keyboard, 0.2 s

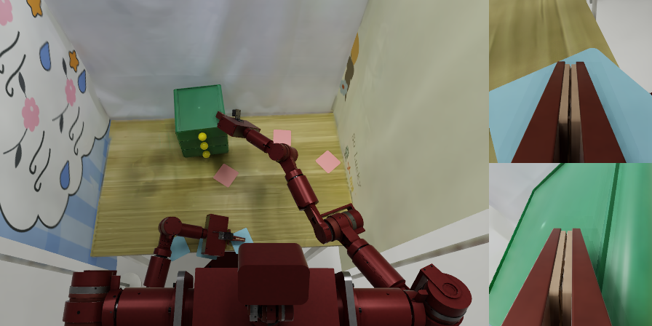R -74 1080 652, -68 31 66, 62 73 30, 0. L 5 1295 244, 91 42 -7, -11 7 -99, 0. Camera 1313, 1 92 40, 100 -1 0

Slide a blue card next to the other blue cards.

L> a8 f1 s8
